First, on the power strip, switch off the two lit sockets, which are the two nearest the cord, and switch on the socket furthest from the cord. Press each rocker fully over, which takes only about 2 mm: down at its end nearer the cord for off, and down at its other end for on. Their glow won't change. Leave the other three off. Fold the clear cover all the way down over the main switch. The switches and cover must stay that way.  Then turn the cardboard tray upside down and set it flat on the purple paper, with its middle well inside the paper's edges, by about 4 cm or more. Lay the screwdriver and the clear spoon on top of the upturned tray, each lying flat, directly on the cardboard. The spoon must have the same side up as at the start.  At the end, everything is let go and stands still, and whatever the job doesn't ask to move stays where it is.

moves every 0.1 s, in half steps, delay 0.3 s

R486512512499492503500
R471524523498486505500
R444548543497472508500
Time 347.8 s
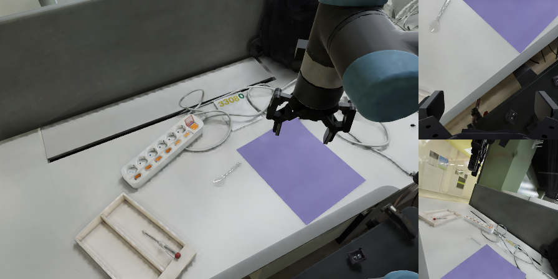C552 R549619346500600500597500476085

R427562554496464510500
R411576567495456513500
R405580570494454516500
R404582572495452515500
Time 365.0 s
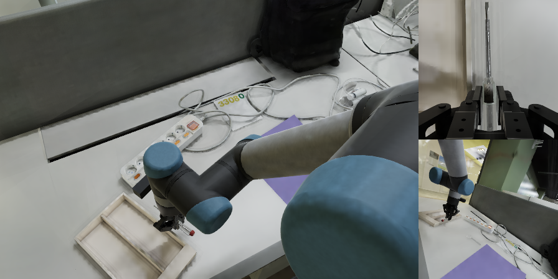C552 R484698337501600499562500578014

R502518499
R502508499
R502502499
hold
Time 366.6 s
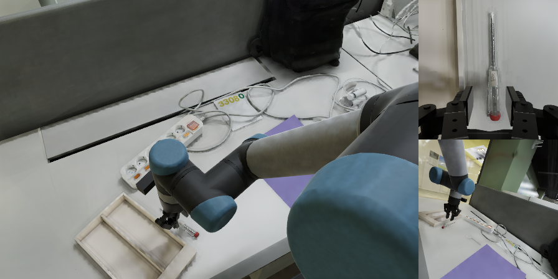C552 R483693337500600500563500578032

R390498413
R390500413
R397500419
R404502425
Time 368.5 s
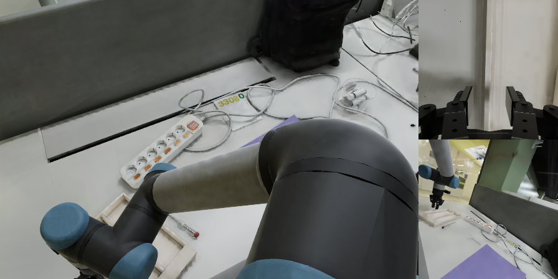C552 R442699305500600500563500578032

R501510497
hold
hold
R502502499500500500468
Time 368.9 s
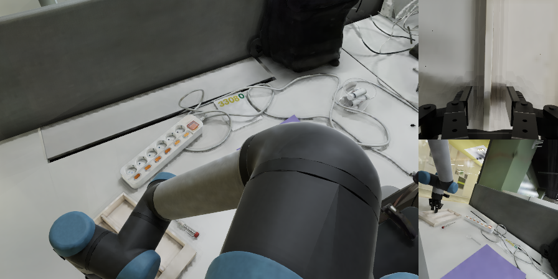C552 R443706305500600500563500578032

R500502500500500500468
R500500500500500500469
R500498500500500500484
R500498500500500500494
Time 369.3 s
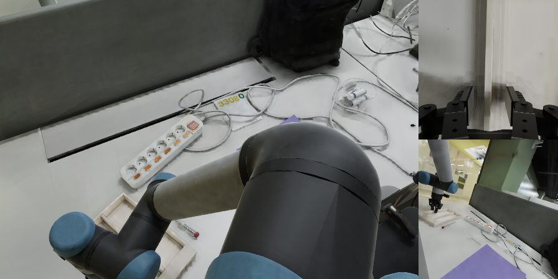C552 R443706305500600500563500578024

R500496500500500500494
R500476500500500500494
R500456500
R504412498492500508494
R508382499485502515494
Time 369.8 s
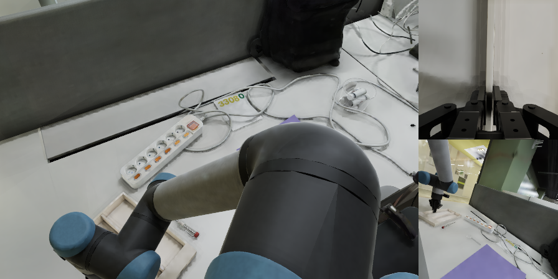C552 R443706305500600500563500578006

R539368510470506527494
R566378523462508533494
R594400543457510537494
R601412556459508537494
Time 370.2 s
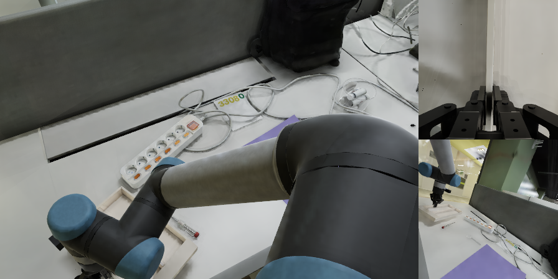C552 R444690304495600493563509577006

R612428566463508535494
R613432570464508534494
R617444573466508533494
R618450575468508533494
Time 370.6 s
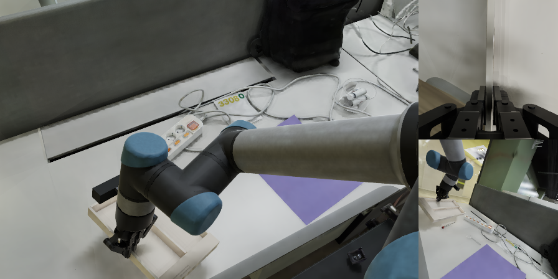C552 R461673311473591469561541567006

R620458576470508532494
R621462578470508532494
R624470579471508534494
R624476581473506533494
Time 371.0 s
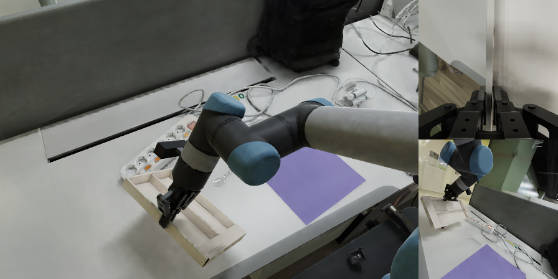C552 R482663324453575453553566553006

R626482580474508532494
R626486580474508530494
R628490579473508533494
R628494579473506533494
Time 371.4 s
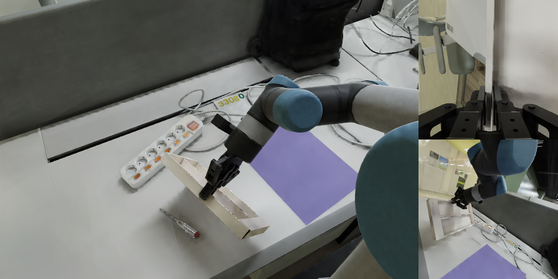C552 R504658338438554443540584536006

R630498578473506535494
R629502576473508533494
R631504576473508535494
R632506573471508536494
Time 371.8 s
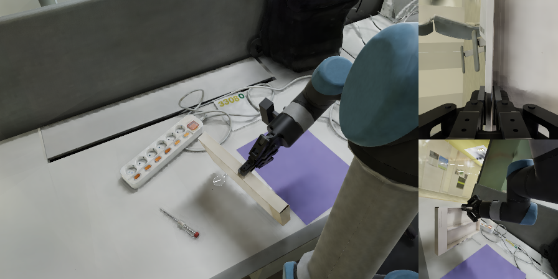C552 R527656351427529438523596519006

R633508570471508540494
R631510569468510543494
R604524557473510539494
R577540544475508534494
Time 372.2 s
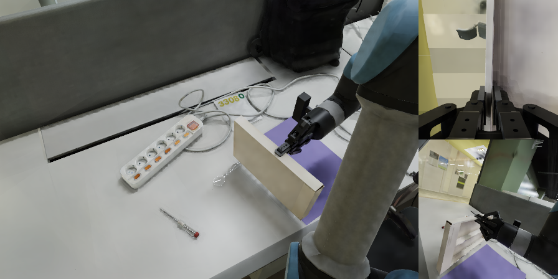C552 R550657365421501439501600501006

R540544523485504521494
R522540512492502512494
R507522501
R505510502
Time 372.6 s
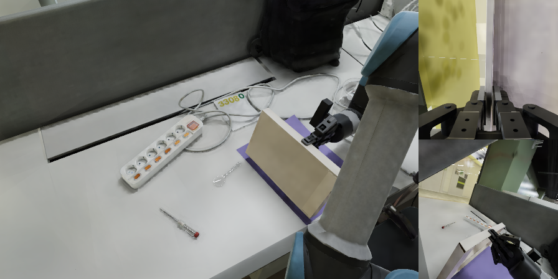C552 R567662374421473445478596484006

hold
hold
hold
hold
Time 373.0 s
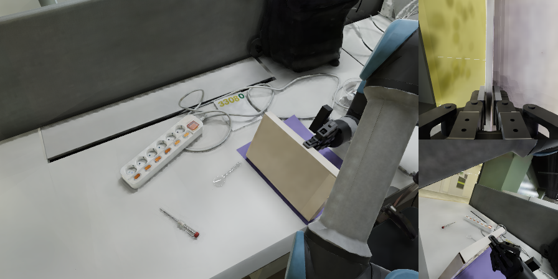C552 R569665375422469446475595482006

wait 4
R500502500500500500540
R500502500500500500540
R500502500500500500540
R500504500500500500540
R509500507509500490540
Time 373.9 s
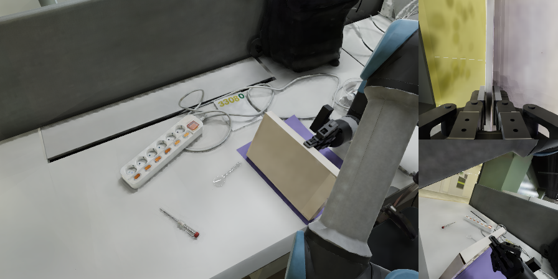C552 R569666375422469446475595482012

R521498513515500479540
R533500521523500467528
R536506524525500461515
R539516527528500458500
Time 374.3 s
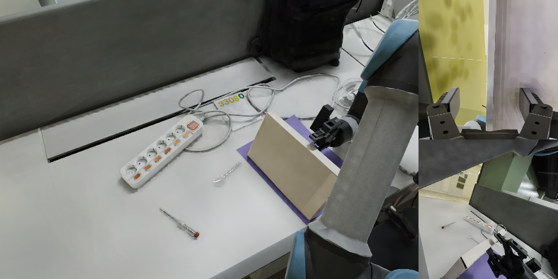C552 R570666376421473445478596485064

R539522527530500457500
R537536526531500455500
R533544523531500455500
R527560519531502455500
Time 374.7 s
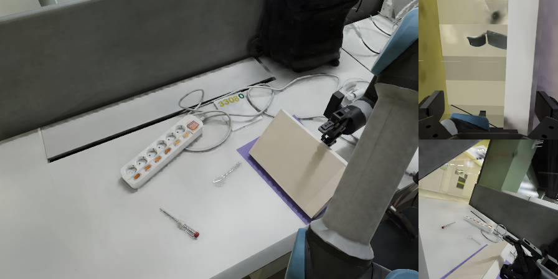C552 R577668380418501443501600501085

R523568514530502457500
R521580515528500458500
R521584515527500461500
R519582514524500464500
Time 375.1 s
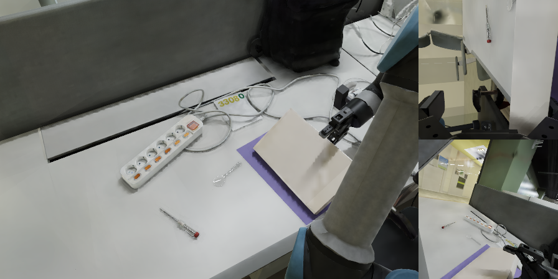C552 R582677384422535447528594520085

R513576510522500469500
R508562508517500473500
R504552505515500479500
R501526502508500488500
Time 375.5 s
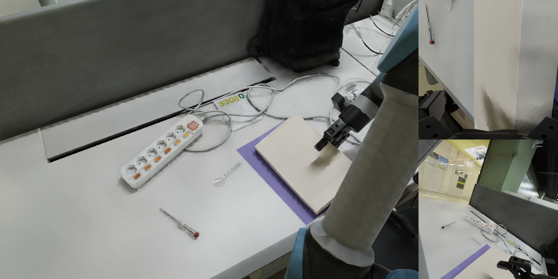C552 R587693387434560455550580534085

R498510501
R496498502
hold
hold
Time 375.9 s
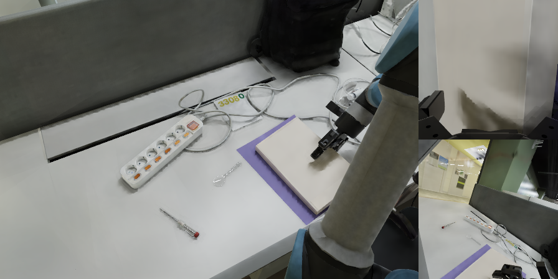C552 R588701387441570460558571540085

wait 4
R515498509
R527498519
R539486527503498497500
R542474528504496494500
R532430515518490480500
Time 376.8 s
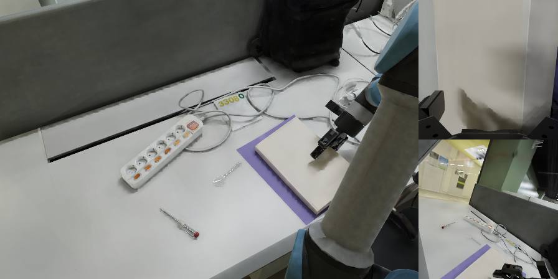C552 R589701388441571460558571540085

R519396503530484468500
R489400474545478453500
R469430457549474447500
R420472438537480459500
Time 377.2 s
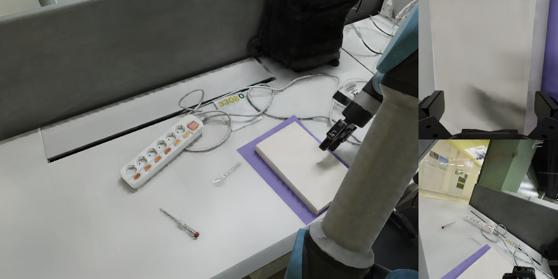C552 R595693392449577463562563547085

R385490437522488476500
R360508435509496490500
R361510436510496492500
R359510437508496492500
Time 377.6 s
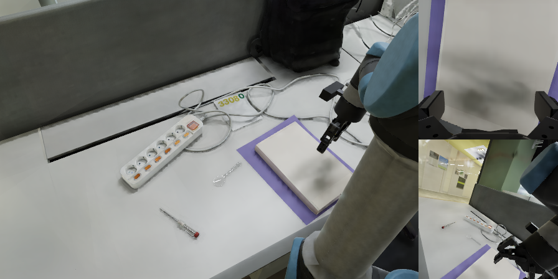C552 R586682384477595481567530568085

R359510437508496492500
R358510435507496491500
R360510435507496491500
R360510435509496490500
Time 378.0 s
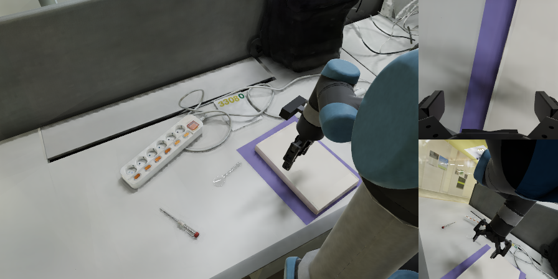C552 R560683373483598486566522571085

R361510436508496492500
R361510436508496492500
R361512436507496491500
R359512437509496490500
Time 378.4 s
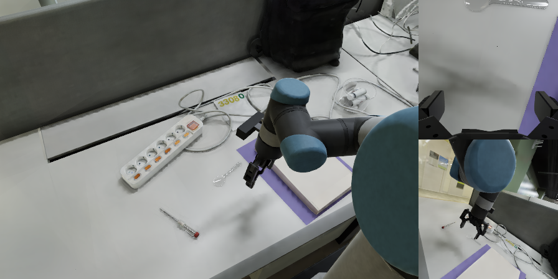C552 R535685361489599491566514574085

R359512437509496490500
R367510440508496492500
R372510443507496491500
R403508458504496494500
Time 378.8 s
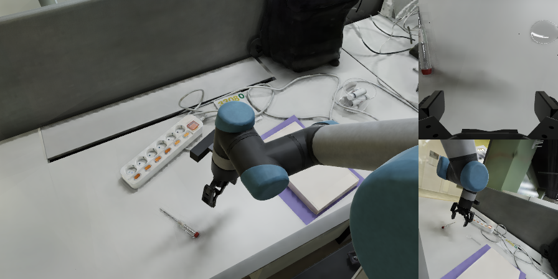C552 R509687349495600495564507576085

R427508470504498494500
R469504487
R487504495
hold
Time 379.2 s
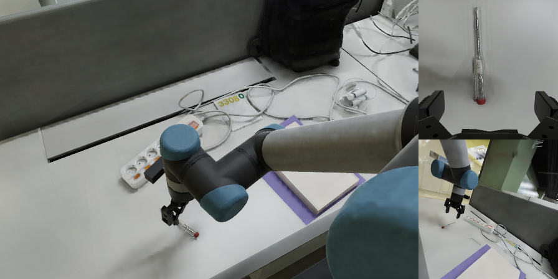C552 R488688340499600499563501578085

hold
hold
R500528500498496501460
R500554500498492501460
R499584498498490501460
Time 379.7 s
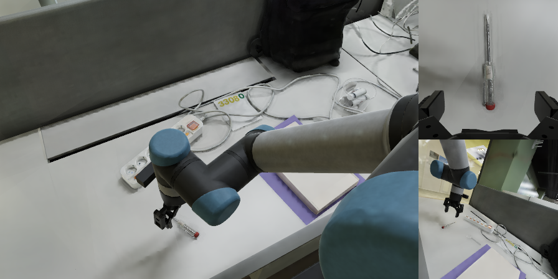C552 R485688339500600500563500578085

R500594500500490500465
R502580499500494500482
R502556499500498500489
R501526497
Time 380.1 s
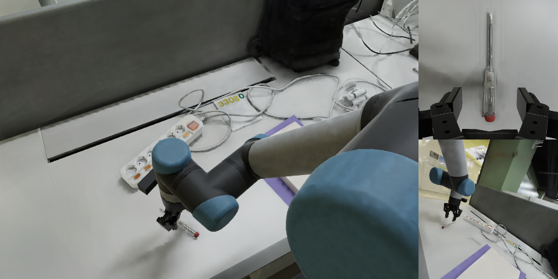C552 R485698339500600500559500581049

R501512497
hold
hold
hold
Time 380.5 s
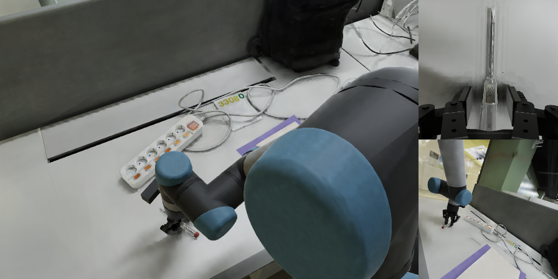C552 R485707339499600500558500582034

hold
R500500500500500500466
R500500500500500500466
R500500500500500500467
R500498500500500500482
R500498500500500500487
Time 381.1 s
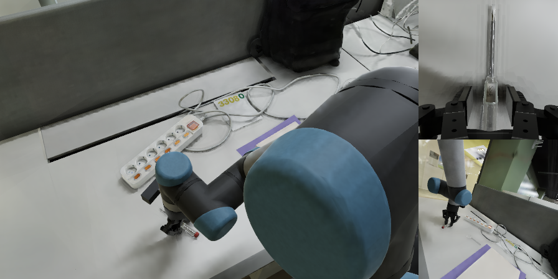C552 R485707338500600500558500582026

R500498500500500500487
R503478503500500500487
R506458504500502500490
R522424512500506500490
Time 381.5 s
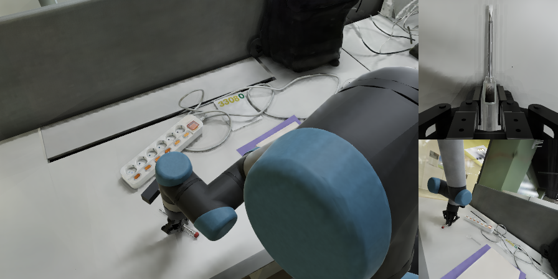C552 R485707338500600500558500582013

R536406518500508500490
R578426537500512500490
R609462550500512500490
R636492561500514500490
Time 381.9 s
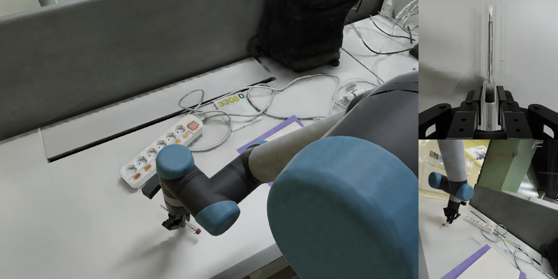C552 R487699339500600499559500581013

R636494561500512500490
R637498560502512499490
R636498563502512499490
R636498563502512499490
